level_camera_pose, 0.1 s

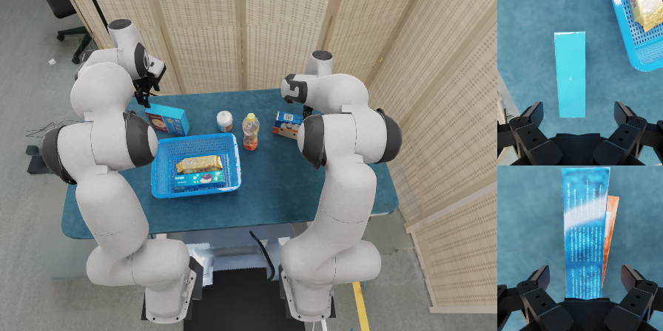R 249 981 755, 0 100 -3, -21 -3 -98, 85. L -388 867 765, -1 100 0, -25 0 -97, 85. Camera 1100, 0 89 47, 100 0 0
R562745439500600497479497402085 L403717441499600500475500403085

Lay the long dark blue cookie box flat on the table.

R562754440500600500479500402085
